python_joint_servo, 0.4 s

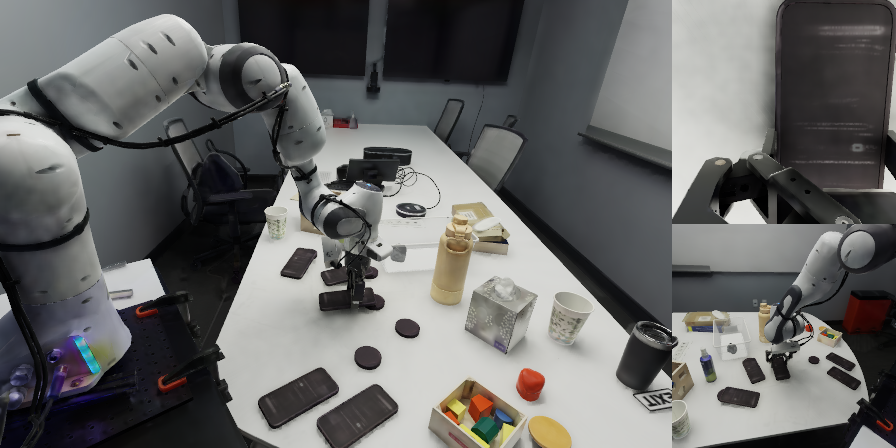R joints 10 59 -5 -97 13 153 22, 611 54 17, -6 3 -100, 47 88 0, 77. Camera 83 -608 653, 52 74 -43, 83 -56 3
arm.servo_j([0.172, 1.035, -0.088, -1.694, 0.235, 2.663, 0.388])
arm.gripper.move(0.077)

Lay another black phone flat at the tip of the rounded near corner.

arm.servo_j([0.157, 0.845, -0.083, -1.941, 0.226, 2.702, 0.307])
arm.gripper.move(0.037)
